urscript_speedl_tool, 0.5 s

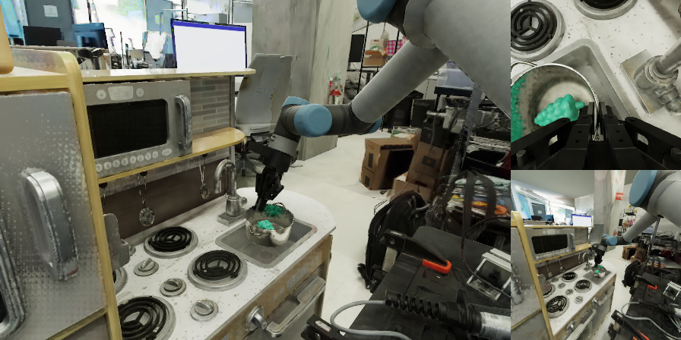R 27 393 782, -32 91 -27, -40 12 91, 6. Camera 466, 1 35 94, 100 -3 0

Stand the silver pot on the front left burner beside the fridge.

speedl(in_tool([-0.002, -0.014, -0.008, 0.00, 0.00, 0.00]), a=5)
rq_move(254)
